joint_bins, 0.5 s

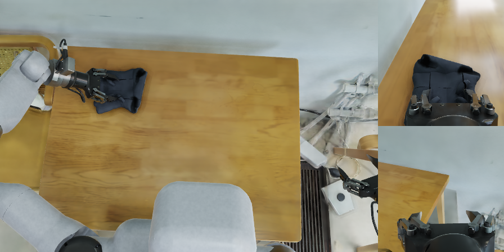R joints -132 53 109 123 51 -33 -52, 296 -442 181, 75 32 -58, 38 -92 -1, 88. L joints 146 35 -84 -69 -64 -14 59, 532 234 20, 8 -73 -68, -100 -10 -2, 61. Camera -22 -18 1414, 30 2 -95, 5 -100 0

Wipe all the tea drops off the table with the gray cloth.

128 128 128 128 128 128 128 255 125 122 130 115 132 132 122 165
